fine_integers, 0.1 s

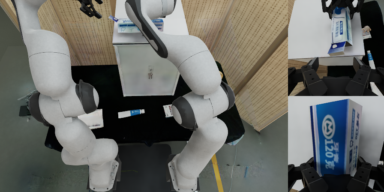R 564 2 607, 28 9 -96, -96 -5 -28, 69. L 547 206 717, 25 -52 -81, -96 -4 -27, 70. Camera -194 2 1182, 52 0 -86, 1 -100 1
56389,188,60731,-20905,19720,-2030,6865,54734,20649,71670,19536,-20377,8620,7020

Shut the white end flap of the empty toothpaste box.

56379,212,60760,-20872,19776,-1988,6863,54778,19561,72240,19513,-20271,8756,7028
